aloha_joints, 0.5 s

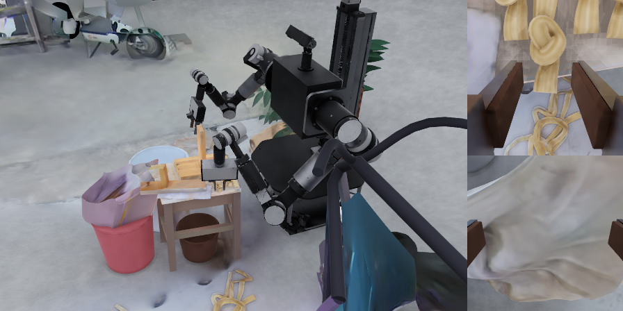R joints 123 -66 -86 -114 31 133 11, 403 -464 355, 23 2 -97, 0 -100 -3, 74. L joints -135 -91 127 -107 -55 125 36, 474 219 471, -8 -30 -95, -96 27 0, 29. Camera 868 1477 1529, -28 -78 -56, -94 34 0
[-2.348, -1.582, 2.209, -1.875, -0.955, 2.187, 0.623, 0.39, 2.150, -1.151, -1.509, -1.989, 0.545, 2.316, 0.186, 1.00]

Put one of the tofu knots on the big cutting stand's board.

[-2.376, -1.624, 2.215, -1.863, -0.942, 2.197, 0.540, 0.40, 2.150, -1.151, -1.509, -1.989, 0.545, 2.316, 0.186, 1.00]
